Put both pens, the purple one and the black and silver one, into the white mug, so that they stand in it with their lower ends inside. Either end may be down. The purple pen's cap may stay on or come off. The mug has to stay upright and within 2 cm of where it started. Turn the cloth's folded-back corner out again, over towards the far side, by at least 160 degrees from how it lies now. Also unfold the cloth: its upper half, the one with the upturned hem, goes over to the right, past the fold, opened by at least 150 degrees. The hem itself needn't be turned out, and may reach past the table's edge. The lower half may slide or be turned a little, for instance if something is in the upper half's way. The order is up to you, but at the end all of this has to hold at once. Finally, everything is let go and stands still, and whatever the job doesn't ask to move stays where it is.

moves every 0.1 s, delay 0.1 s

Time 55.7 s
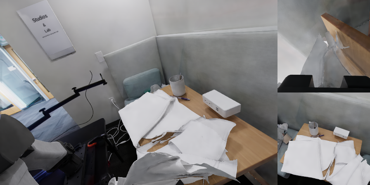C528 R499584285573517566454583530013

R498513500504500504490
R498510501503500503490
R498507503
R498506503
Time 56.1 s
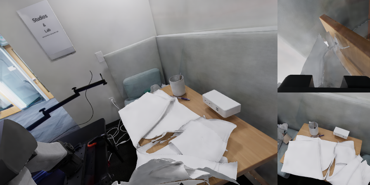C528 R499586284573517566452582532013

R498506503
R498506503
R498505503
R498503503
R498502502
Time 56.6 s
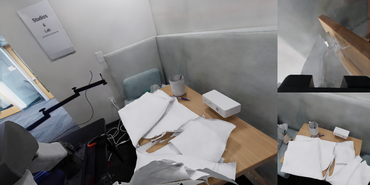C528 R499587284573517566452581532013

R498502502
R499502502
R499502502
R499501502
R499501502
R499501502
R499501501
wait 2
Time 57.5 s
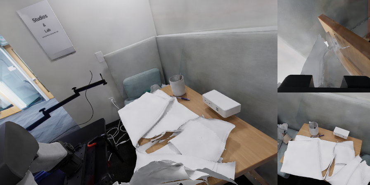C528 R498587284573517566452581533013

hold
R500501501500501501536
R500501501500501501536
R500500500500500501531
R502499498498500499509
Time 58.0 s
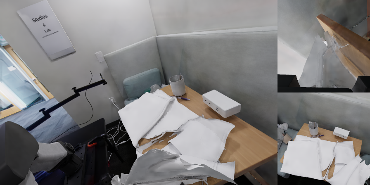C528 R498588285573517566450580535039

R503499497496500497500
R503499496496500497500
R503499497497500498500
R503499498497500498500
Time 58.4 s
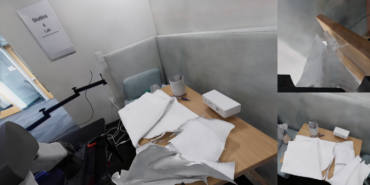C528 R498588285573517566450579535048

R502499498
R501499498
R500500492
R498502487
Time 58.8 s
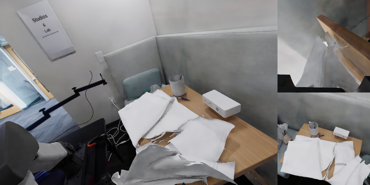C528 R498588285573518566450580534048

R492503478497501498500
R485505472496502497500
R474499476491505494500
R467493481485506491500
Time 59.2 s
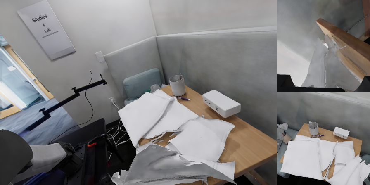C528 R496587277574520564448577536048

R464486488485507493500
R463478491484508493500
R463474490483508493500
R461475491485508495500
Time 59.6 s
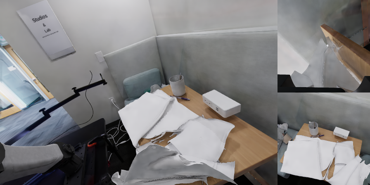C528 R484584272581523555455584531048

R471483495488506496500
R471486497487506496500
R467484498488506497500
R463481498488507497500
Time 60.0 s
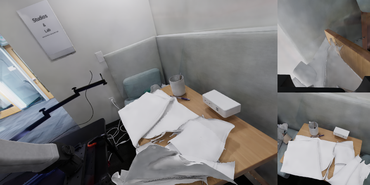C528 R474579269586525545460588525048

R474487497488505496500
R478490499488504496500
R479491502491503498500
R479490503492503498500
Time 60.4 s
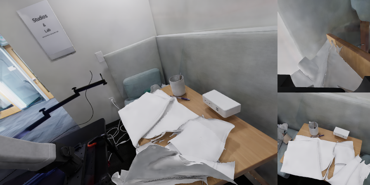C528 R465574266589527536464591520048

R481491501491503498500
R484493502492503498500
R487494504494502499500
R489494504496502499500
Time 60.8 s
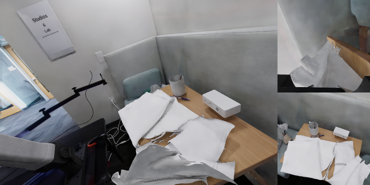C528 R460572265591528531466593515048

R490494504496502499500
R489494504496502499500
R489493504497502499500
R492494504497501499500
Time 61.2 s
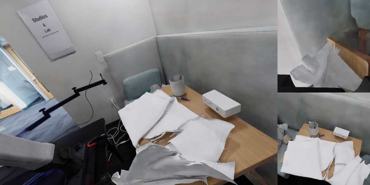C528 R457571265592528528467594513048

R495496504
R497496504
R498496504
R498496504
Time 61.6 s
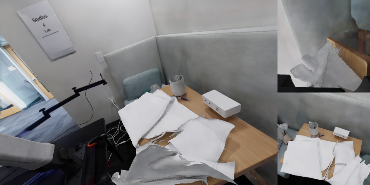C528 R456571265592528528468594511048

R498495504
R498497503
R499499503
R499500502
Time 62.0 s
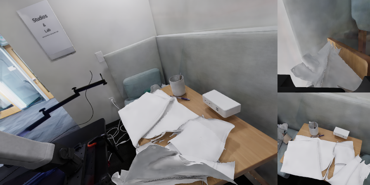C528 R456570265592528527468594510048

hold
hold
hold
R498488503499499501478
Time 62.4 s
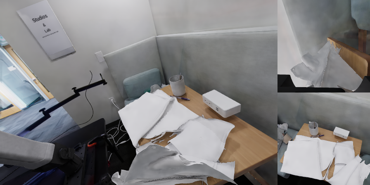C528 R455570266592528527468594511048

R496477507497498503478
R496463511491497504492
R496456513487495505509
R501455521486494507500
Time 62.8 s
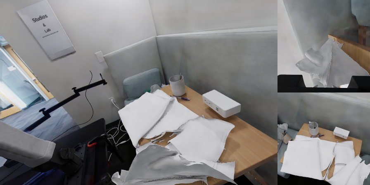C528 R454561271591531529465593511027

R505459526484493508500
R510469532487493509500
R513477533492495510500
R514485532497498510500
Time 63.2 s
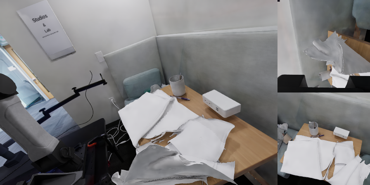C528 R455547281586542529460591489025

R515494534499499510500
R516500537501500510500
R517502536502501511500
R518505535503502511500
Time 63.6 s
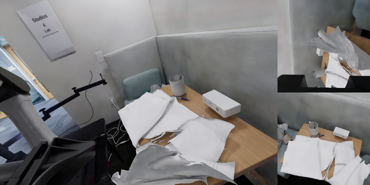C528 R460543293582549529457587475025

R519509535503503511500
R520512535503504511500
R513510522504506510500
R514512520503506510500
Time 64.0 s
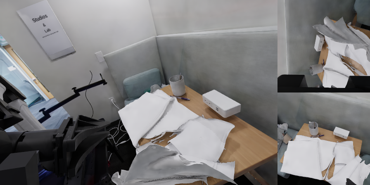C528 R466544307578555531454583469025

R518514523500505509500
R522516532499503509500
R515513519500505508500
R516515517500506508500
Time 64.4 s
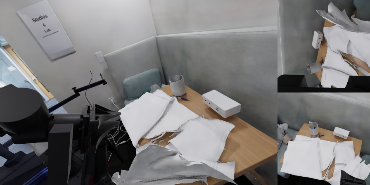C528 R471546317574559531450580466025

R519519521498505508500
R522522531498502508500
R523526530497503510500
R524527529497504510500
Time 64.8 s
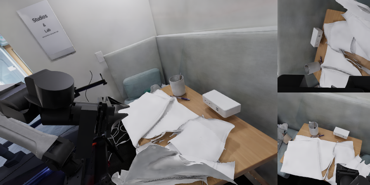C528 R476549326572563530449577462025

R525525528496504509500
R527521528496504506500
R530516529495503504500
R532512530495503503500
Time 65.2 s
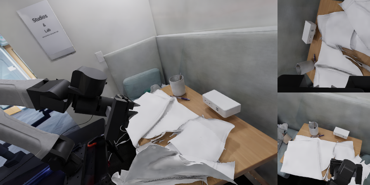C528 R481559337565571528442569457025

R533512531496502503500
R533514531496502503500
R532515532496502503500
R531516533496501503500
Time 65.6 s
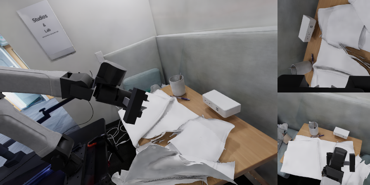C528 R489565347561576525440564452025

R532516534496500502500
R532517535496500502500
R532519536496500502500
R531520536496500503500
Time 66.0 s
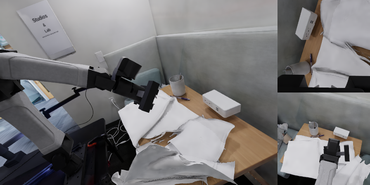C528 R496570356557579522439559448025

R529520534496500503500
R528522534496499504500
R527524534495499504500
R527526536495498504500
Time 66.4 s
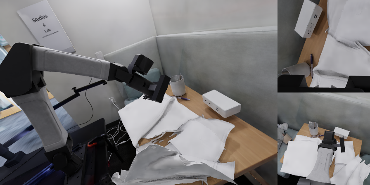C528 R505576367554582519438553443025

R527527536495499503500
R528527536496499503500
R527528535496499503500
R528529534498499503500
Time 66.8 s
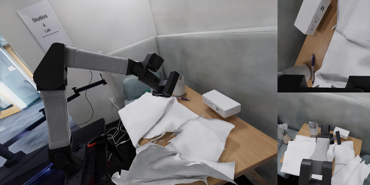C528 R513583377550585516438548438025

R527530534
R525530532499500502500
R516526525
R514523523
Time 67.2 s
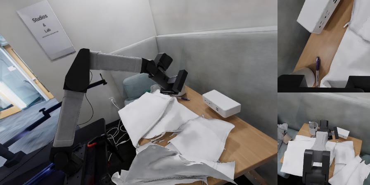C528 R521589385548587515438545436025

R513521520
R514521519
R510523517
R507523515
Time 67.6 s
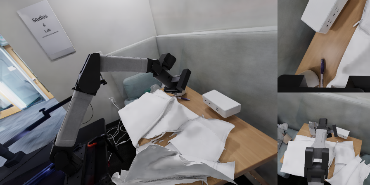C528 R527592390548586514438545436025

R505521514
R505520514
R505519514
R504520514
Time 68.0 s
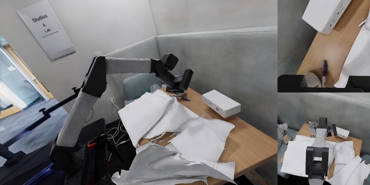C528 R529594392548586514438545436025

R503521513
R501520511
R499518510
R498517509
